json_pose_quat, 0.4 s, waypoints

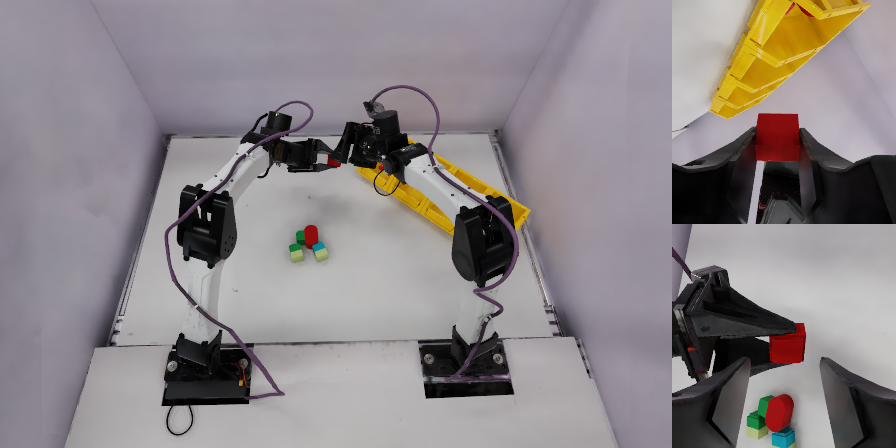R 484 -28 203, 67 55 -50, 26 -80 -53, 55. L 498 5 169, 33 -69 -65, 84 -10 53, 31. Camera -171 6 947, 51 -1 -86, -2 -100 0
{"right": {"position": [0.484, -0.028, 0.203], "rotation": [0.312, -0.867, -0.012, -0.388], "gripper": 0.055}, "left": {"position": [0.498, 0.005, 0.169], "rotation": [0.413, 0.739, 0.528, -0.074], "gripper": 0.031}}

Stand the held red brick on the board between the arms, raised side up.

{"right": {"position": [0.485, -0.026, 0.198], "rotation": [0.321, -0.846, 0.008, -0.427], "gripper": 0.056}, "left": {"gripper": 0.000}}
